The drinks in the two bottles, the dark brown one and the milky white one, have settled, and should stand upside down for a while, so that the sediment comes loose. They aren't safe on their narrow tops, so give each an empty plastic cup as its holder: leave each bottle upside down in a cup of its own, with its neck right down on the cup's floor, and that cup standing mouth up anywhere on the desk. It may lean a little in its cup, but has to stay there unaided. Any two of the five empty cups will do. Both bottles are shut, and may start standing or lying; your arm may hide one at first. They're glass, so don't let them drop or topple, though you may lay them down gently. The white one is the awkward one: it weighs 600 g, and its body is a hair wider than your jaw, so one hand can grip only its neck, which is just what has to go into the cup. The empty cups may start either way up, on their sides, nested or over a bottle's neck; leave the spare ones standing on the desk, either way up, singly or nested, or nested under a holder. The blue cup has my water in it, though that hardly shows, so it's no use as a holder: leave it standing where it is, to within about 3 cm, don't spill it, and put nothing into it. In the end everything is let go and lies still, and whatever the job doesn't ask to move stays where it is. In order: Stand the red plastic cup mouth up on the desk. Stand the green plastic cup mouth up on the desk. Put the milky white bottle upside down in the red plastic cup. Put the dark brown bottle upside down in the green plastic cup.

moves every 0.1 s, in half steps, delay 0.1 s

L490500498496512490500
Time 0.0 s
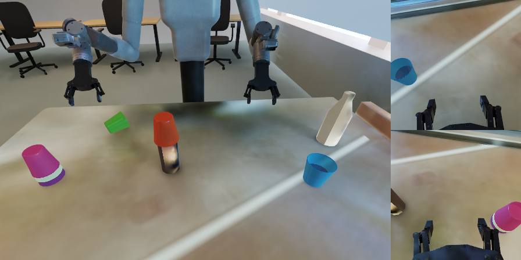C537 R411574381522557421404499473072e413567506 L550582385489561422401500514073e579566508

L480502496490524482500
L470506496484538470500
L462512498480546460500
L458514498476548454500
L454512496474548454500
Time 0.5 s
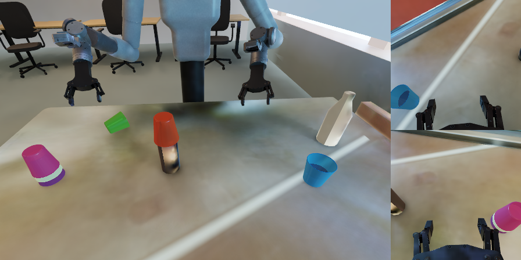C537 R411574381522557421404499473072e413567506 L543582384480552417412528539073e594556507

L454512496474544456500
L456510496470542456500
L454510496468542456500
L456512496468540454500
L456512494464536454500
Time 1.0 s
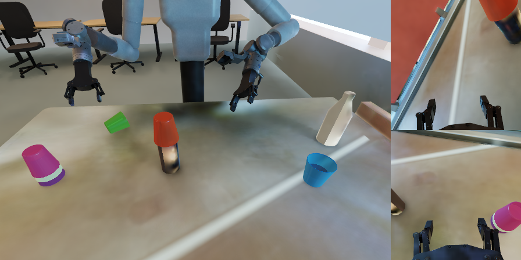C537 R411574381522557421404499473072e413567506 L532583382465538415452571551073e605546500

L456510494462534456500
L454512494462532456500
L454510492460530456500
L452508493458528456500
L454508492456526456500
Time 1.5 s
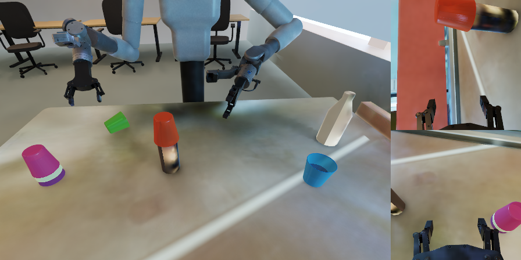C537 R411574381522557421404499473072e413567506 L521584381453525415497595530073e605545493

L454508492454522458500
L454510492454520458500
L454510492452518459500
L454508490450516459500
L454510490448514461500
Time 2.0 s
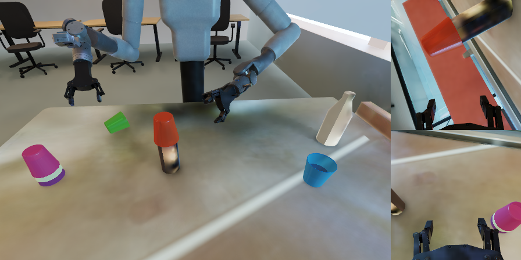C537 R411574381522557421404499473072e413567506 L508585379442506419541588477073e599550484

L452508489448512461500
L452510489448508461500
L452506489446506463500
L450508491444504465500
L450508489442502465500
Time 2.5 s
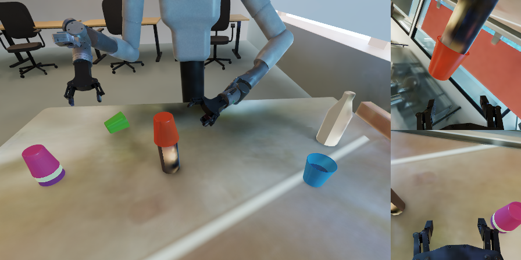C537 R411574381522557421404499473072e413567506 L496586377434491425561552440073e590554476

L454510488450500469500
L460508488456498472500
L470504492468498482500
L480504494478498488500
L492504496490500494500
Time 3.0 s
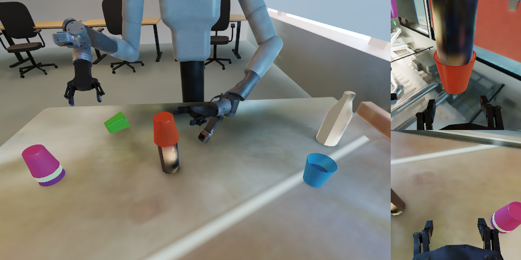C537 R411574381522557421404499473072e413567506 L485587375430476433569502427073e576558468

hold
hold
hold
hold
L488496490
L478494480
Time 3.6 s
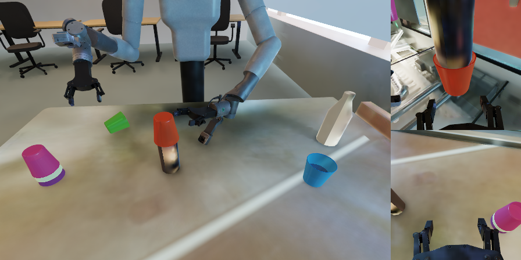C537 R411574381522557421404499473072e413567506 L484587375429476434569500427073e573558466

L468488468
L464488460
L464484460
L466486464
L476490472
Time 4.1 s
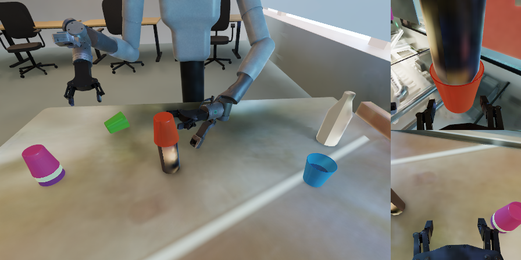C537 R411574381522557421404499473072e413567506 L476585368429476434568500427073e566558462

L482492478
L490496484
L494496490
L498498494
L498498496
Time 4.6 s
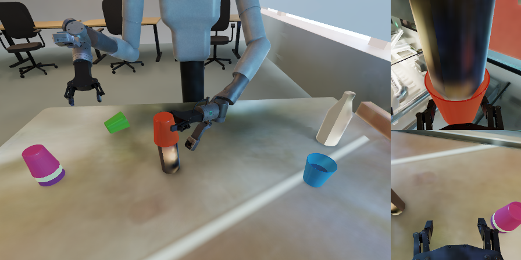C537 R411574381522557421404499473072e413567506 L472583363429476434568499427073e560557459

L500498498500498502460
L500500498500498502460
L500502500500500500460
L502502500500500500460
L502500498500500500460
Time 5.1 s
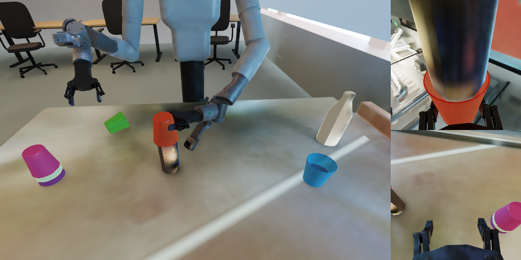C537 R411574381522557421404499473072e413567506 L471583363430475434569500427064e559557459

hold
hold
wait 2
L500486500
L500472500
L498444502
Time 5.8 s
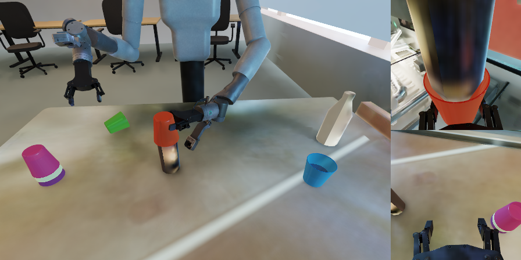C537 R411574381522557421404499473072e413567506 L472582362430475433569500428064e561557459

L498426504
L498416504
L496416504
L498416502e544464482
L498414502e540462482
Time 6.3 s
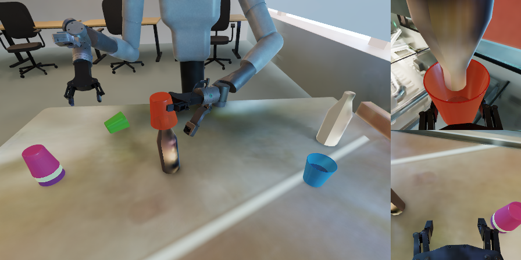C537 R411574381522557421404499473072e413567506 L472567362430476433569500428064e572553458

L506436510518504514490
L518456514538506530490
L528484518546508536490
L532502518550508541490
L538518518552506543490
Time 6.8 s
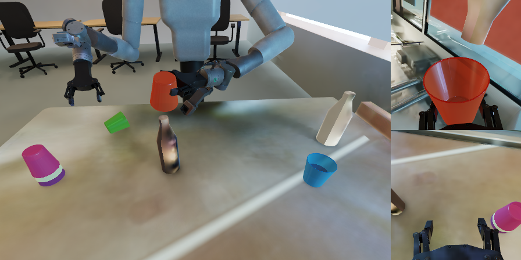C537 R411574381522557421404499473072e413567506 L477554364432481429563535430064e582548460

L540524518552504541490
L548532515552502543490
L554536515552502545490
L562546513550500545490
L566546511548496543490
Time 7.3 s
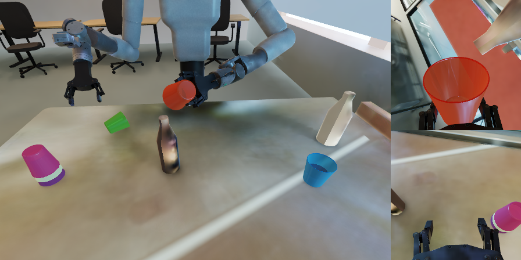C537 R411574381522557421404499473072e413567506 L489562367436490424535585460064e589551471

L570552513550496545490
L572552513549496547490
L576558511547492548490
L578560511547490548490
L580564513547490548490
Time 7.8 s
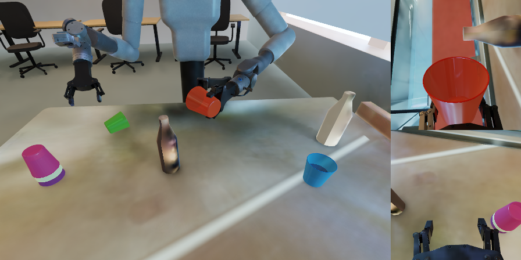C537 R411574381522557421404499473072e413567506 L508576369442499418493600504064e595553483

L580562513547488548490
L576562515545486550490
L574560517543486550490
L572564521543486550490
L570562521541484550490
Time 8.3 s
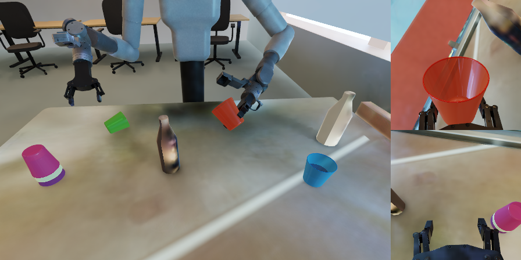C537 R411574381522557421404499473072e413567506 L527591373450509414447575539064e598553493

L562560527541482550490
L558558531539480550490
L552558535537480552490
L550558537537478554490
L542566534530480544490
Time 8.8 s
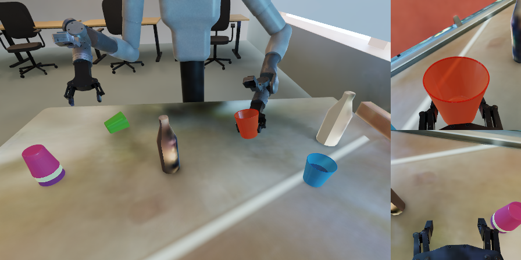C537 R411574381522557421404499473072e413567506 L543606380459519411414524545064e599553502

L530572528522484534490
L516568516512492518490
L504560506
L498544500
L496532500
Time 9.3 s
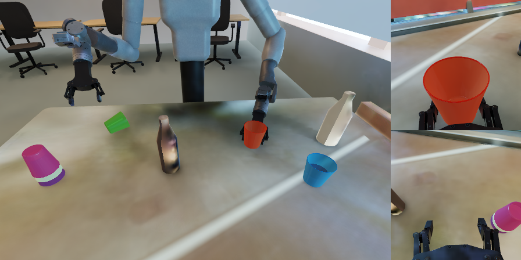C537 R411574381522557421404499473072e413567506 L548622384463523410408500538064e594557505

L496518498
L496510500
L494502500
L494500500
L494500500
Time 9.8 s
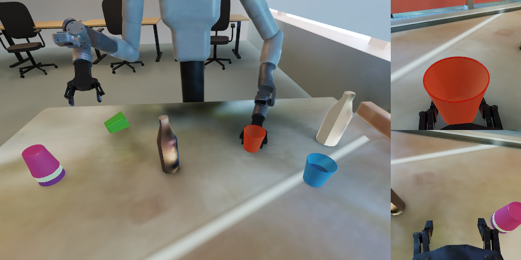C537 R411574381522557421404499473072e413567506 L548626384463523410408500538064e592559504

L496500500
L496498500
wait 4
R498508510502492512500 L498500500500500500514
R496516518504484524500 L500500502500500500509
R494528532508472538500 L500500502500500500508
R494536542511464548500
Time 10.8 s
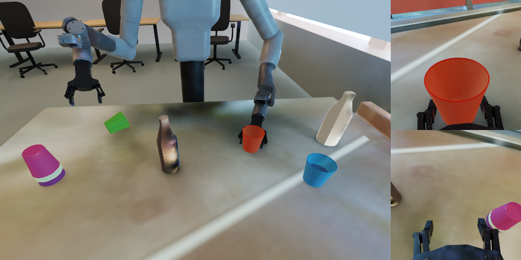C537 R410576384521561424407488465072e407564508 L548625384462523410408500539070e592559504

R493540548511460552500 L506500512
R495542548513458550500 L510496520
R495542548515456548500 L518492536
R495540548514452546500 L522488546
R493542550514452544500 L520492546
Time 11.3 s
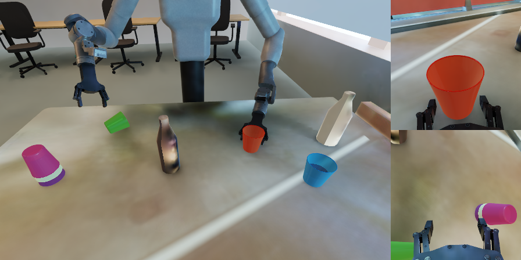C537 R408585395516576437439458433072e388550514 L550624389462523410408500539071e594557507

R491542550514452542500 L518492540
R493542550516450538500 L514492530
R493542550516448538500 L512496520
R489544552516446536500 L506498510
R491544554518446534500 L504498504
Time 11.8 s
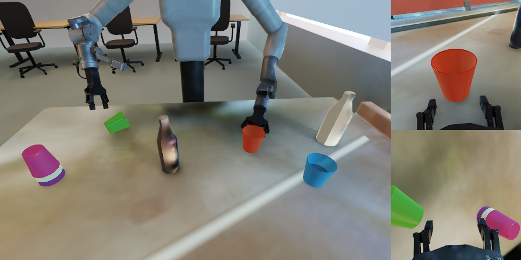C537 R407595407512588454493454411072e375534513 L553622397462523410408500539071e599552512

R487546552518446532500e462428472
R489546552520444528500e468430466 L504500498
R487542550518450524500 L504500498
R488534542514458520500
R492526530510470514500
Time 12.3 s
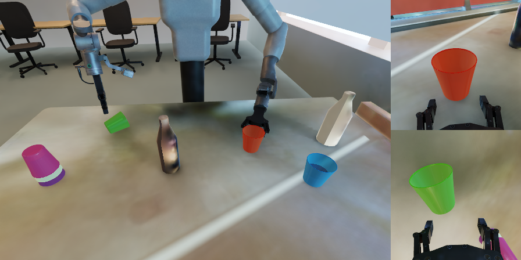C537 R404604418507595471542471414072e367520507 L553622397462523410408500539071e599552513

R494518520508478508500
R496508510504490504500
R496502502
hold
hold
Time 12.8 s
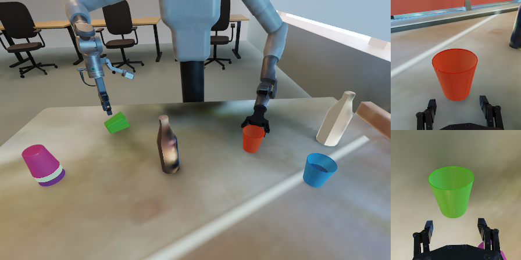C537 R403608423504597477557479421072e366517505 L553622397462523410408500539071e599552513

hold
R502514500500498500500
R502528498
R506544494
R506552490500498498500
R508550490
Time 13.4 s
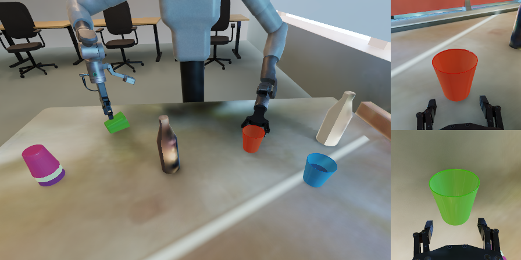C537 R404615422504597478559479422072e368522505 L553622397462523410408500539071e599552512

R504544488
R504534490
R504526492
R504516494
R502510496
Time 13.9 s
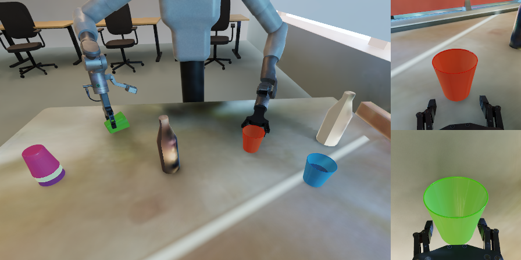C537 R404624421505597478559479422072e372531504 L553622397462523410408500539071e599552512

R502506496
R502504498
R502502498500500500460
R500500498500500500460
R500500500500500500460
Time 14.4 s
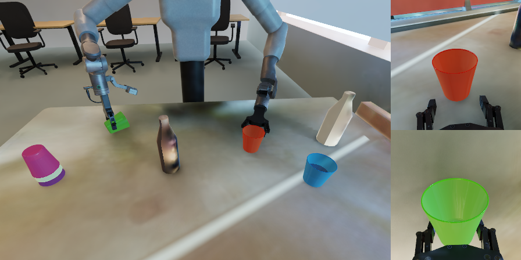C537 R404625420505597478559479422064e372532504 L553622397462523410408500539071e599552512

R500500500500500500460
R500500500500500500460
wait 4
R500488500
R500476500
R500460488492512494490
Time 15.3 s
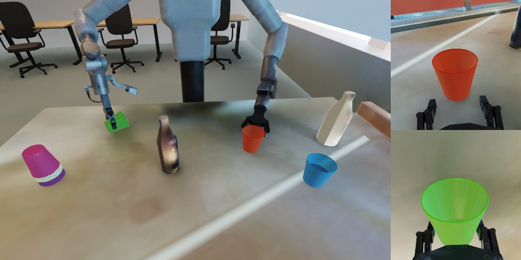C537 R405624420505597478559479422064e372531504 L553622397462523410408500539071e599552512

R502454480486524486490
R502468470480538476490
R502486462476548470490
R504496464478552464490
R504498464480552460490
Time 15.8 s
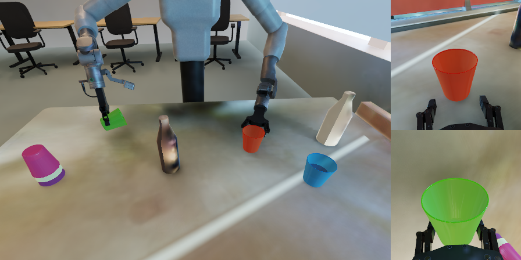C537 R406616412514590459526457414064e372530511 L553622397462523410408500539071e599552512

R500498462480550456490
R500498460479548452490
R500498458483544450490
R502496456483542448490
R499492452483540446490
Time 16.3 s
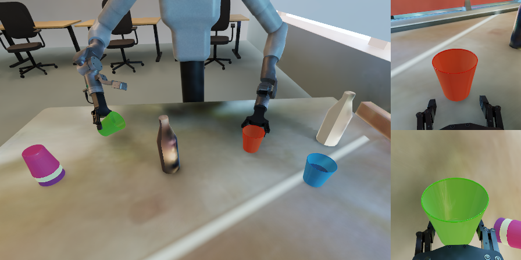C537 R407615403526574438473444421064e382542520 L553622397462523410408500539071e599552512

R502494454485536444490
R499494452487532442490
R499492450487530440490
R499492448489528438490
R501494448489524436490
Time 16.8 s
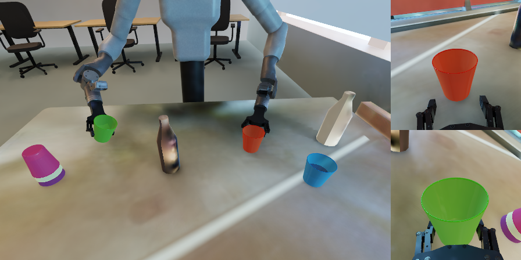C537 R409613390538545419423467446064e397556518 L553622397462523410408500539071e599552512

R499508450491518442490
R500526454493514448490
R500542470496508470490
R500556486500502490490
R500546496
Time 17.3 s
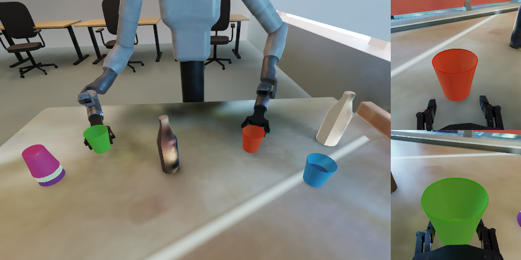C537 R409619381542524412410499457064e407564505 L553622397462523410408500539071e599552512

R500530496
R502516498
R504510498
R504504498
hold
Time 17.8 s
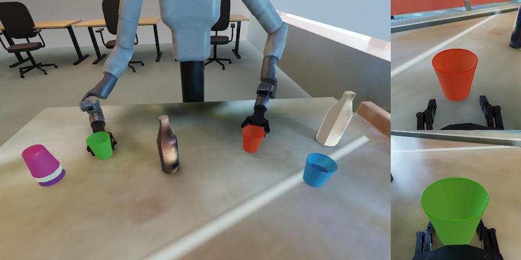C537 R409625381542524412410500457064e408565500 L553622397462523410408500539071e599552513

hold
hold
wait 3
R500500500500500500514 L528498506502484498500
R500500500500500500509 L558496511504470498500
R498500500500500500508 L590492525504454498500
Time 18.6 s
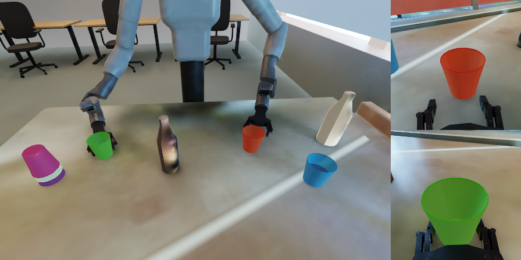C537 R409625381542524412410500457064e408565499 L556622397467524409406501534071e599552513

L616490529502440498500
R494496510 L624490533498436498500
R490494520 L622490533494436498500
R480492536 L622488533488438498500
R472488546 L624488533484438498500
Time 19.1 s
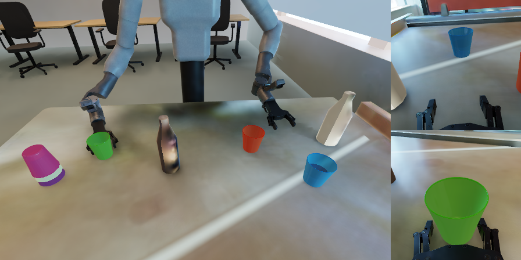C537 R409624383542524413410500457072e407564502 L589619403523522405403503477071e595552523

R472490546 L612492529486448498500
R476492542 L598492523486456496500
R482494530 L572492515488470496500
R486494520 L548496511490480498500
R492494510 L522498506496490500500
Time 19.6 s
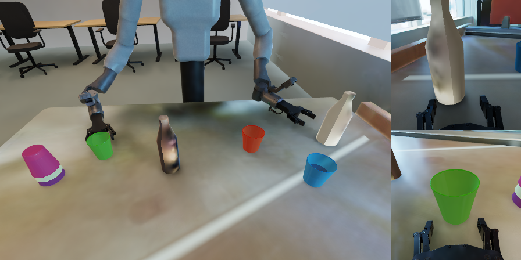C537 R404622393542524413410500457072e405563510 L614616409558510419419501442071e587558524

R494498504 L504500502
R496500500
R496498500
R496498500
R496498500
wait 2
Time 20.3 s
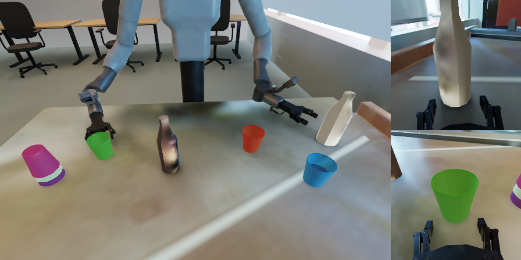C537 R404622393542524413410500457072e405563511 L616616410560509421420500439071e586559523

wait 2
L506502488500492500500
L512504478500486500500
L522502460498484500500
L529502452498482500500
L533500452498488498500
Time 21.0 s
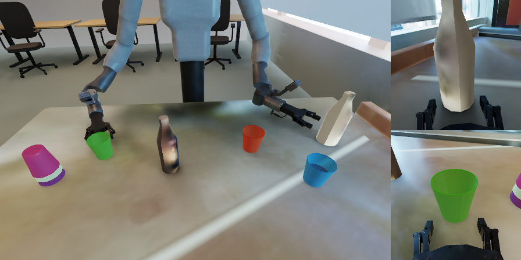C537 R403622393542524412410500457072e405563511 L618617406567510426426500433071e583562519

L534500458
L530502472
L522500478
L514500486
L508498490
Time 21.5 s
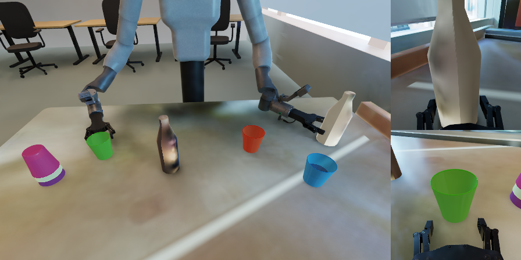C537 R403622393542524412410500457072e405563511 L625618397570509430429500429071e581565510

L504498494
L502498496
L502498496500502500460
L502498496500502500460
L502498498500500500460
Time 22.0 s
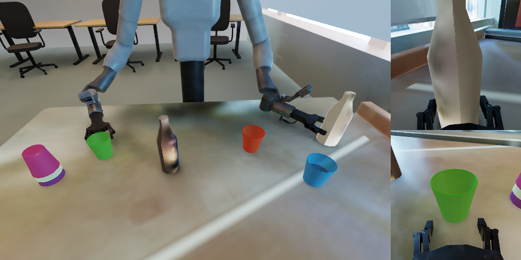C537 R403622393542524412410500457072e405563511 L626618397570509429429500430071e581565509

L500500498500500500460
L500500498500500500460
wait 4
L500486500
L500474500
L496450498506506492490
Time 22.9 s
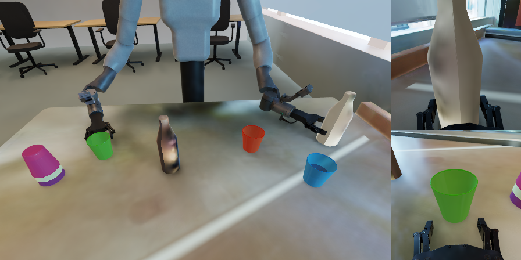C537 R403622393542524412410500457072e405563511 L626618397570510429429501430070e582564510

L492430494512512486490
L478426490522524472490
L470432490532532460490
L466440492534534456490
L464440492530534454490
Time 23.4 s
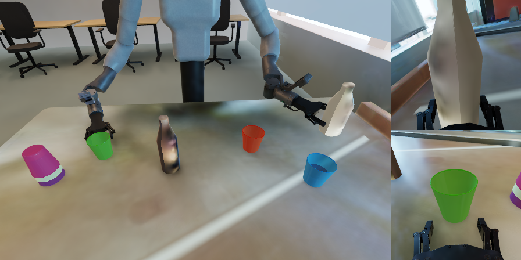C537 R403622393542524412410500457072e405563511 L621604395559511420422532447070e593556516

L462440490527534452490
L458442488525536452490
L452440485521536450490
L450442483519534448490
L444442479515534446490
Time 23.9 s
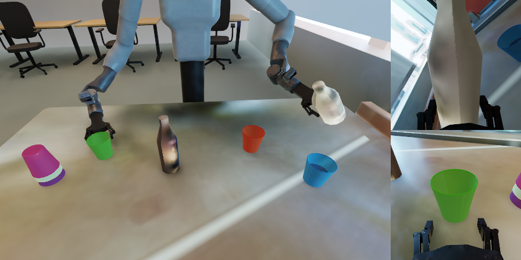C537 R403622393542524412410500457072e405563511 L611591392537512408435574483070e608539517

L440440477511534446490
L436438473509534446490
L434434469505532444490
L430434467501532442490
L426436467499532444490
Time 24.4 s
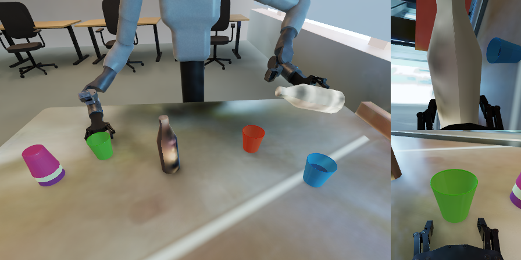C537 R403622393542524412410500457072e405563511 L597579387516510402474596506070e616526511

L428440469495530444490
L430442473493530442490
L434452479489530444490
L436456483485528444490
L442470489485526444490
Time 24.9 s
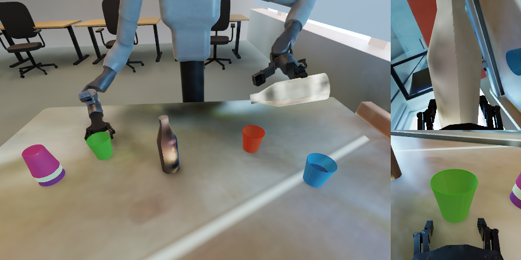C537 R403622393542524412410500457072e405563511 L577566380489506401535594502070e618520504

L448472493481526444490
L452482501477526444490
L454490506477524446490
L458502512475522448490
L460502514471522448490
